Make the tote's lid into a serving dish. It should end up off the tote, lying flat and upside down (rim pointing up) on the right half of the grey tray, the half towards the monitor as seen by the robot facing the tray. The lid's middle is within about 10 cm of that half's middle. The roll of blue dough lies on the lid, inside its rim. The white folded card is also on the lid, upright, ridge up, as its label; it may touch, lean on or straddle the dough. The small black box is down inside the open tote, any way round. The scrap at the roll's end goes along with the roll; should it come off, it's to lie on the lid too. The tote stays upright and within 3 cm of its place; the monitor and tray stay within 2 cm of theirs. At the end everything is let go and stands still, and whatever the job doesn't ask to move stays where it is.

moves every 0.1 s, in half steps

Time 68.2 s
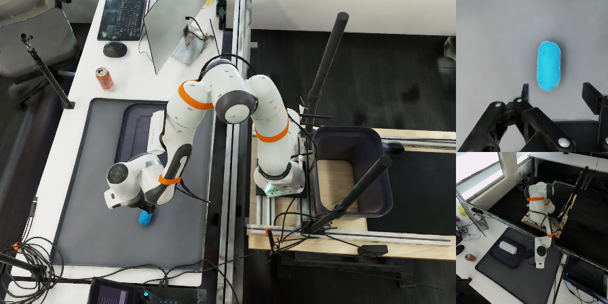C563 R415839357500600500594500465070e501704403

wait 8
R503514504
R503530504
R504564506
R502596505
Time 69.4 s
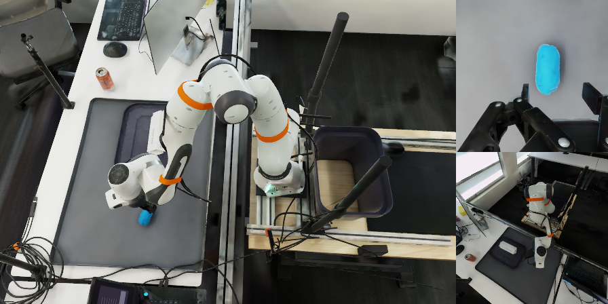C563 R416840358501600500594499465070e500705403

R497614501499500502500
R496622494
R494606490
R490586489
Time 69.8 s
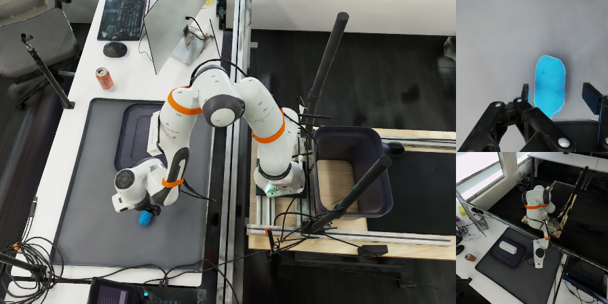C563 R418856360502600500594498466070e492711404

R485556489
R484534488
R483520490
R485514490
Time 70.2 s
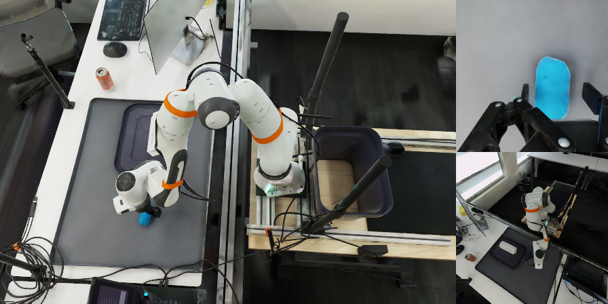C563 R418860359502600500594498466070e489714404

R486512491500500504460
R490510493500500504460
R492510494501500503460
R494508495501500503460
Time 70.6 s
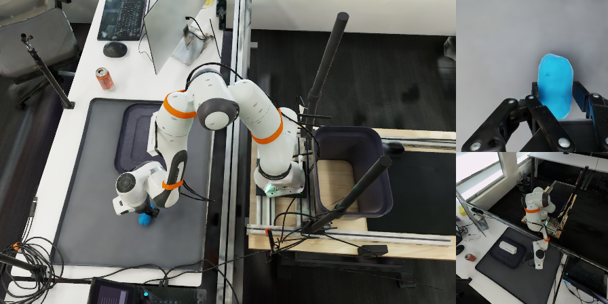C563 R417860358501600500594499466044e489715404

R495506497499500502460
R496506498499500502460
R496490498499500502464
R496472498499500502464
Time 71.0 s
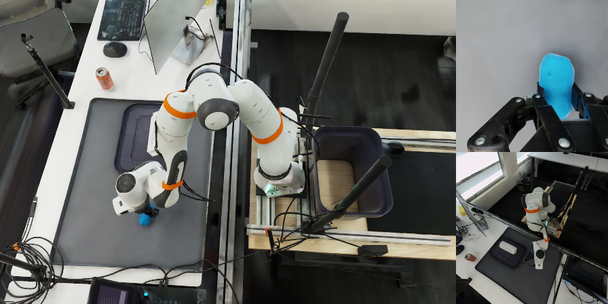C563 R417860358501600500594499466036e489715404

R496442500499500502464
R496412503
R495406529
R496410556
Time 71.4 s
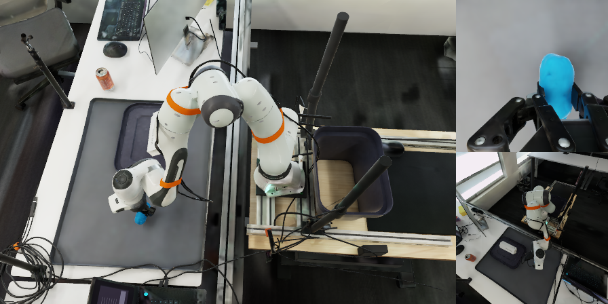C563 R413852358498600499594501465036e492711404

R501434567
R507454565
R515472543
R521482521501498494490
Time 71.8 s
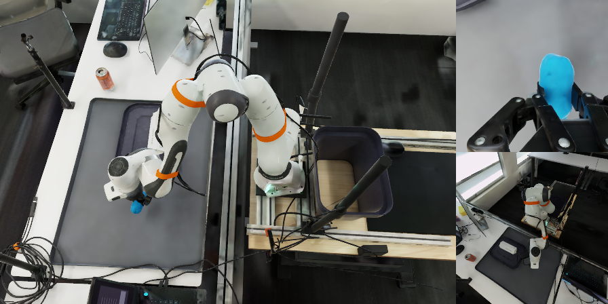C563 R410847367498600500594502465036e496708407

R525484508501498494490
R524484500
R522484500
R521484501
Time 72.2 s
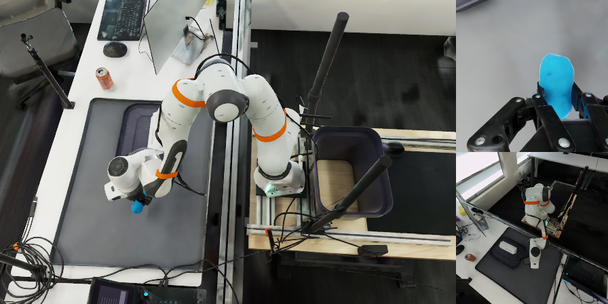C563 R411846367499600500594501465036e496708407

R518484504
R513488506
R508492506
R503498504
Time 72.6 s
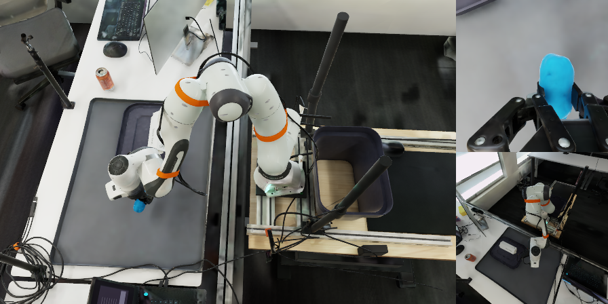C563 R413844368500600500594500466036e498706406

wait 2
R496504498
R496502498
R496502498
R496502498
R496502498
R496502498
R496502498
R491502518
R485502537
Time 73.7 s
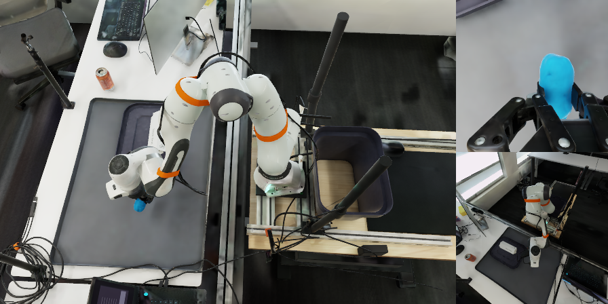C563 R413844369501600501594500466036e499706407

R475502577
R464502609
R455502642
R447504663
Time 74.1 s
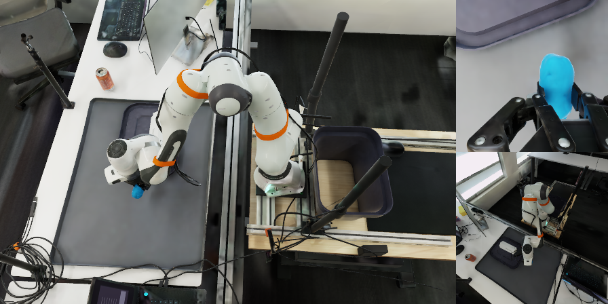C563 R409844386500600501594500465036e499707412

R444506670
R442508669
R443510659
R444512651
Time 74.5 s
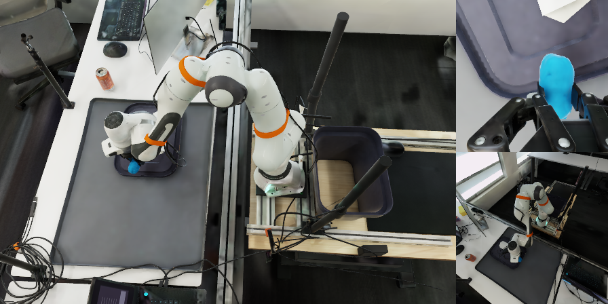C563 R403843410500600501594501465036e499708420

R451524623
R455538600
R467560560
R476578528
